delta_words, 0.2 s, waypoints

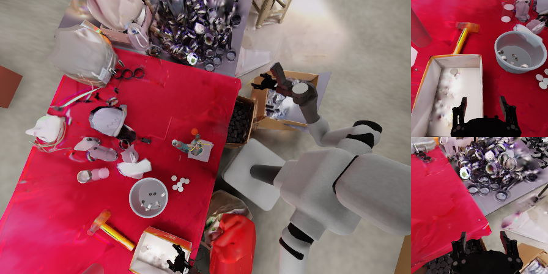R 302 924 453, -60 59 55, 68 1 73, 70. L -167 922 -470, -72 64 26, 34 1 94, 69. Camera 1119, 0 99 13, 100 0 0

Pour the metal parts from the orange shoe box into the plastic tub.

done
